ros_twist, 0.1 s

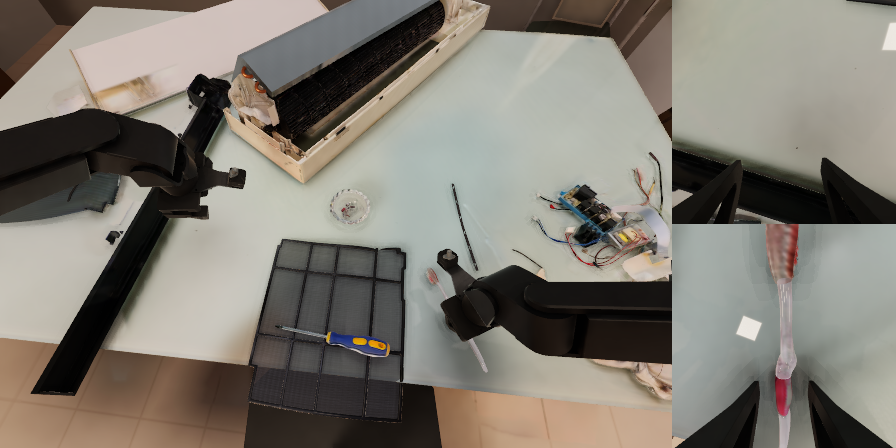R 339 -203 17, 1 0 -100, 40 -91 0, 37. L 537 277 109, 21 -1 -98, -98 -4 -21, 59. Base. Camera 216 27 582, 50 0 -87, 0 -100 0

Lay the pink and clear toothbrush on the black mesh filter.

right_twist: {linear: {x: 0.000, y: 0.000, z: 0.000}, angular: {x: 0.00, y: 0.00, z: 0.00}}
right_gripper: {position: 0.038}
left_twist: {linear: {x: 0.016, y: 0.031, z: 0.010}, angular: {x: -0.01, y: -0.06, z: 0.02}}
left_gripper: {position: 0.060}
cmd_vel: {linear: {x: 0.000, y: 0.000}, angular: {z: 0.00}}
